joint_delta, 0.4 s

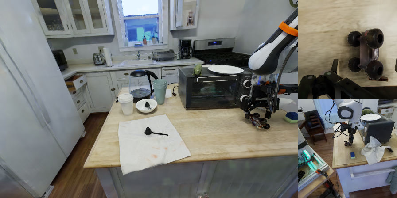R joints -14 16 -17 -139 11 141 2, 364 -212 28, -17 16 -97, 67 75 0, 88. Camera 316 473 417, 71 -53 -46, -63 -77 -7

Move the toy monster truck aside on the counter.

R499507502495503524497460
